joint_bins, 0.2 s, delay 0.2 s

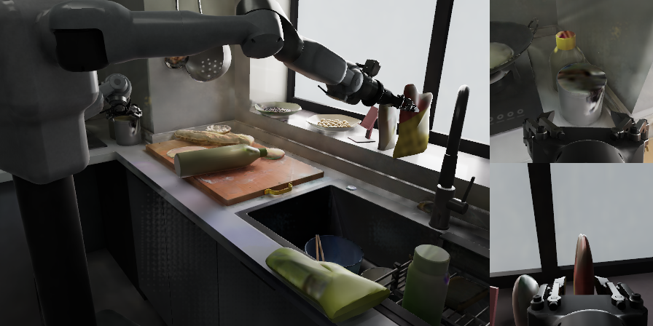R joints 32 46 -103 39 130 2 15, 831 -647 263, 82 -43 -38, -47 -88 0, 44. L joints 45 -70 -16 -99 -60 31 -82, 566 388 131, 54 61 -58, 75 -66 0, 89. Camera -490 -921 553, 77 53 -35, 56 -83 0

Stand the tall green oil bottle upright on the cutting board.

153 107 121 176 115 134 151 129 128 128 128 128 128 128 128 255
